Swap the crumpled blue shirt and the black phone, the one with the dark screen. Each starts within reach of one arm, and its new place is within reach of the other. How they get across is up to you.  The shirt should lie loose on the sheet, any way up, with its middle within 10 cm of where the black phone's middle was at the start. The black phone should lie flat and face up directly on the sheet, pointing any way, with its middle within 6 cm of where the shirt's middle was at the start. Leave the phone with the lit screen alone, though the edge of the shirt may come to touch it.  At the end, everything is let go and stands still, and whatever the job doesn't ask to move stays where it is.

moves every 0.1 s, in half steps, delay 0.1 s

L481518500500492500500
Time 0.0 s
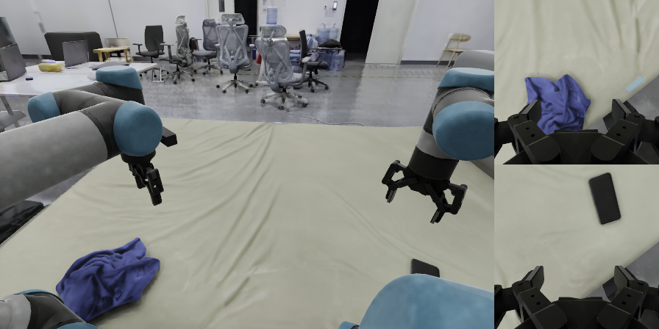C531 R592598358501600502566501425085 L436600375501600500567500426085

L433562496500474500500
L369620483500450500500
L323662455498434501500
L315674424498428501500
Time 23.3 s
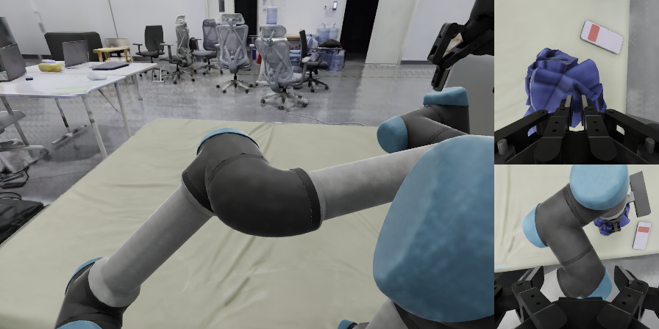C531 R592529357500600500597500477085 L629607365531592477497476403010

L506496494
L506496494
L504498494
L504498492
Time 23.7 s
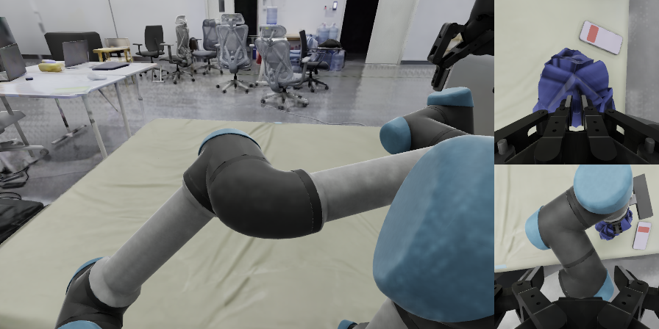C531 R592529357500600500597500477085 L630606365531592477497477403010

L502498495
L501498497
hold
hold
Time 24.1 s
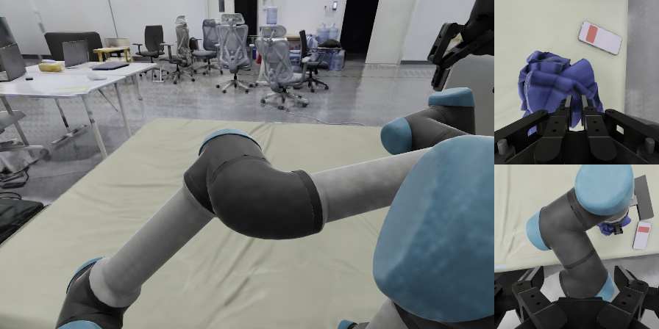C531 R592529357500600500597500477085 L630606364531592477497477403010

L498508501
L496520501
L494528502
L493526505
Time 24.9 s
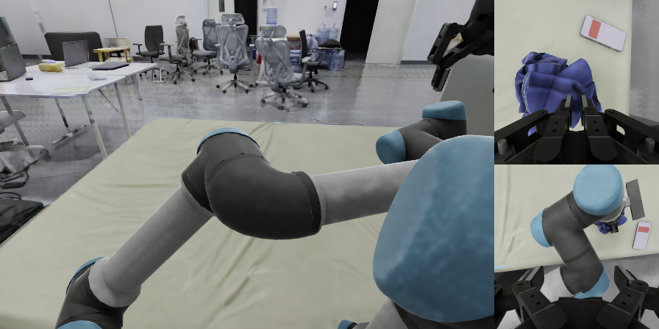C531 R592529357500600500597500477085 L629614364531592477497477403010

L491524510
L491524510
L489524510
L489524510
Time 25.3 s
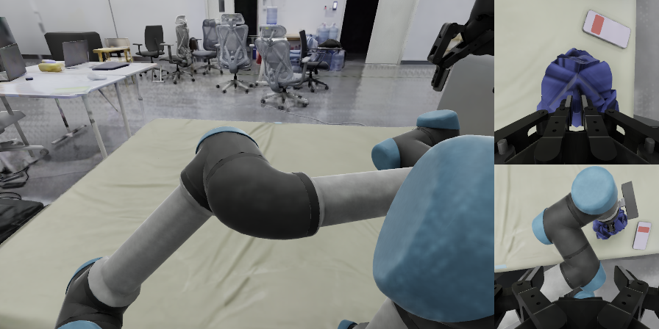C531 R592529357500600500597500477085 L628620365531592477497477403010

L489524510
L491524510
L490526508
L488526508
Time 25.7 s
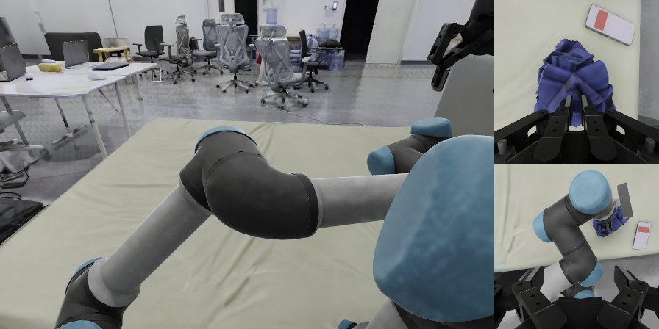C531 R592529357500600500597500477085 L627625365531592477497477403010

L489528510
L489526510
L491526510
L489532510
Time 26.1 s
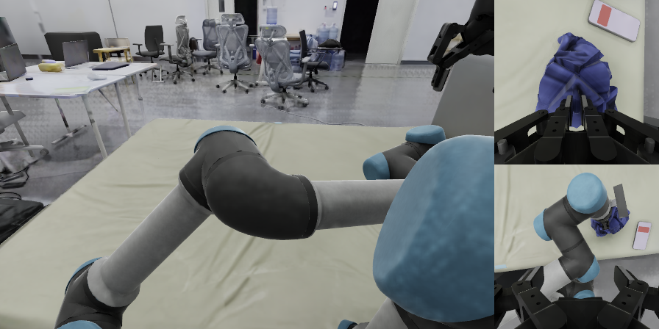C531 R592529357500600500597500477085 L626629366531592477497477403010

L489532510
L489534510
L490530508
L490526508
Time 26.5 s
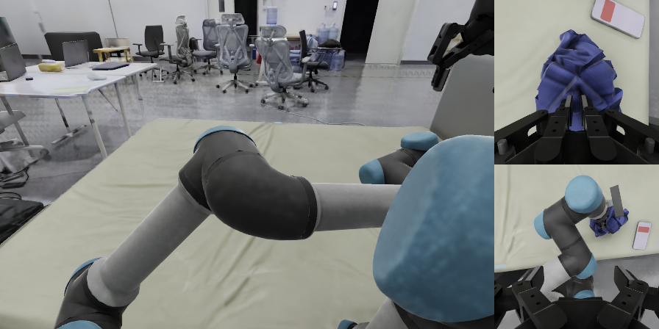C531 R592529357500600500597500477085 L625634367532592477497477403009

L492520507498500501540
L494514506498500501540
L496510506499500503540
L494508506501498502540
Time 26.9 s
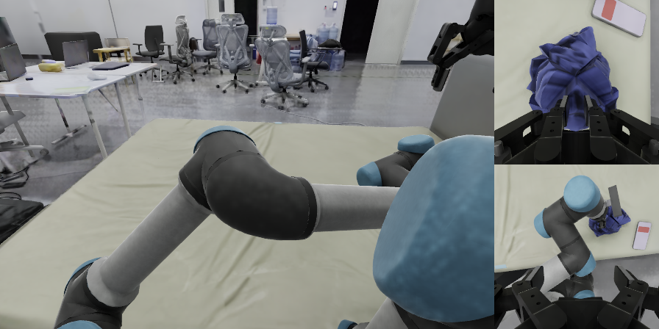C531 R592529357500600500597500477085 L625635367532592476496476403025

L496506506501498502540
L497504503500500500540
L497486503500500500532
L495478504500500500521
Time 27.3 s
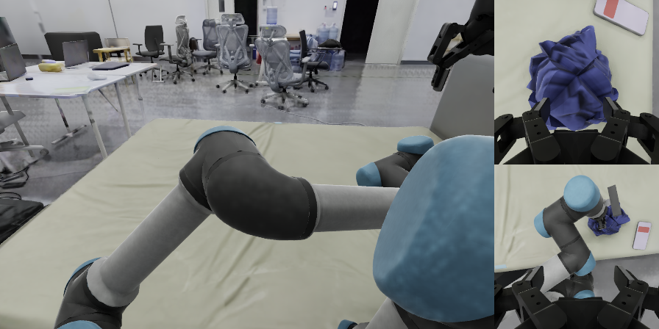C531 R592529357500600500597500477085 L624636368531592477497476403070

L495468504500500500509
L496464506
L496460506
L496460506
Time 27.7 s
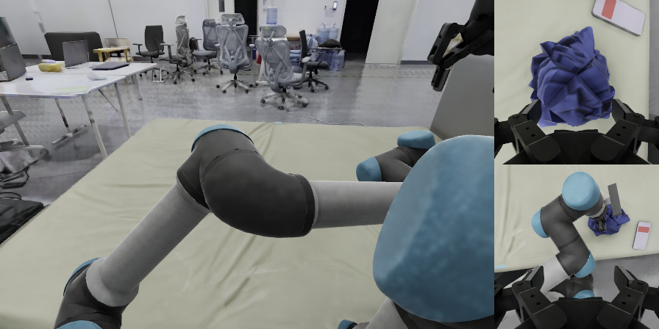C531 R592529357500600500597500477085 L623632368531592476496476403084

L497458503
L497458503
L497458503
L495458504
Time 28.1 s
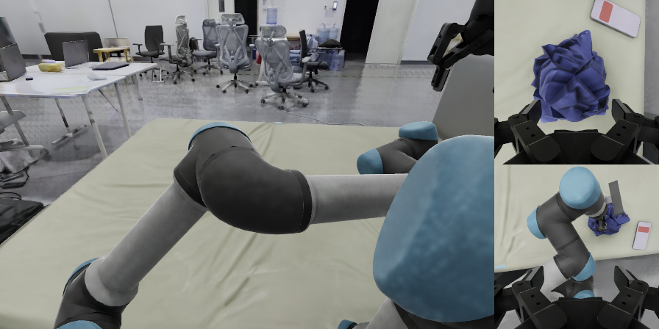C531 R592529357500600500597500477085 L623627369531592476496476403084

L495458504
L496456506
L497468503
L499478503
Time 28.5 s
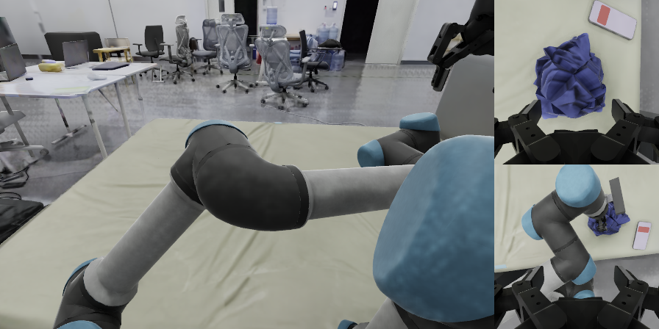C531 R592529357500600500597500477085 L622622369531592476496476403084

L500488500
L500490500
L500492500
L500492500
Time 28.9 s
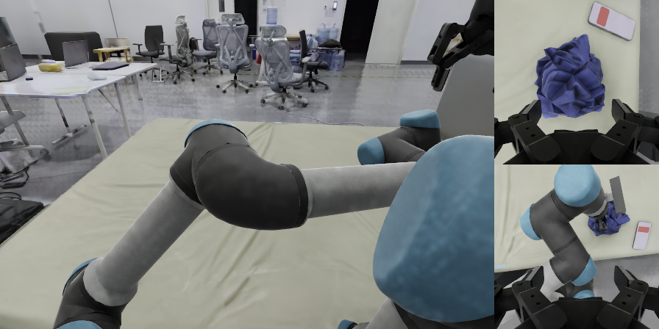C531 R592529357500600500597500477085 L622621370531592476496476403084

L500494500
L500496500
hold
hold
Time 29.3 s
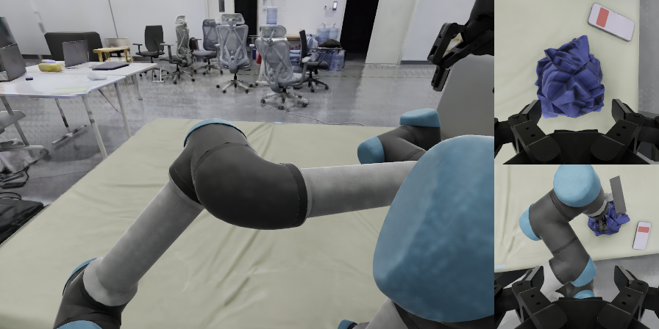C531 R592529357500600500597500477085 L622620370531592476496476403084

hold
hold
hold
hold
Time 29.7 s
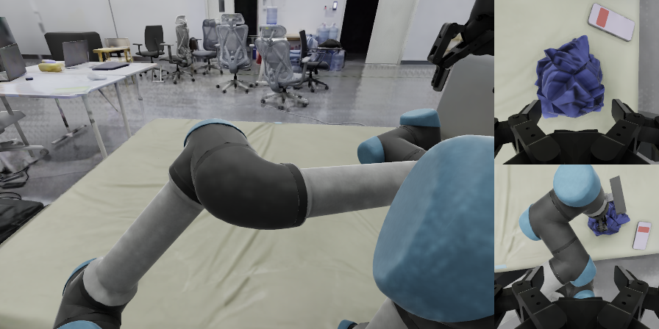C531 R592529357500600500597500477085 L622620370531592476496476403084

hold
hold
hold
hold
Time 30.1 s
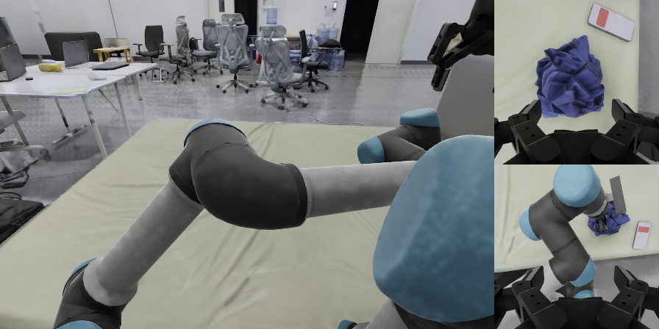C531 R592529357500600500597500477085 L622620370531592476496476403084

hold
hold
hold
hold
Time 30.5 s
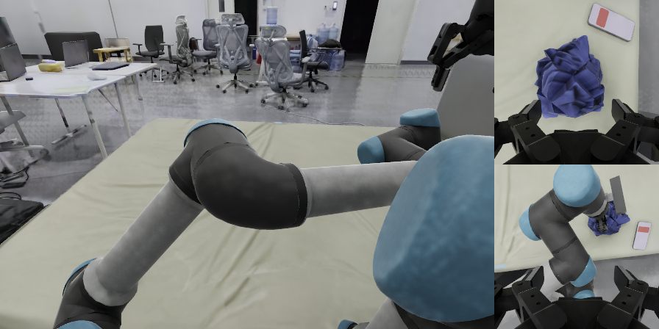C531 R592529357500600500597500477085 L622620370531592476496476403084

done
